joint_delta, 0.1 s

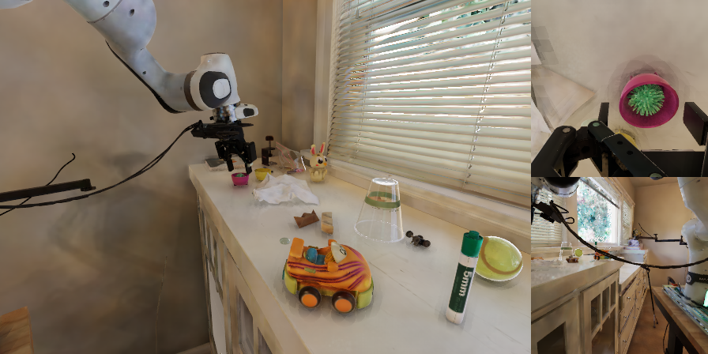R joints 7 24 10 -100 -9 137 9, 691 190 51, 22 4 -97, -23 97 -1, 72. Camera 194 -461 263, 66 70 -28, 73 -69 -1

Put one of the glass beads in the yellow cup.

R459435514473536449408501
